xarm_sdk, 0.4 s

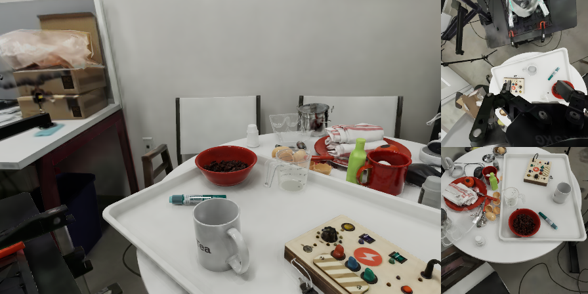R 333 -5 576, -13 -17 -98, 20 96 -20, 82. Camera 159 -364 396, 58 72 -39, 76 -65 -6
arm.set_servo_cartesian([333.2, -5.0, 575.6, -168.7, -5.3, 166.9])
arm.set_gripper_position(845)

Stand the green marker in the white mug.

arm.set_servo_cartesian([349.5, 18.8, 528.3, -169.7, -3.3, 163.1])
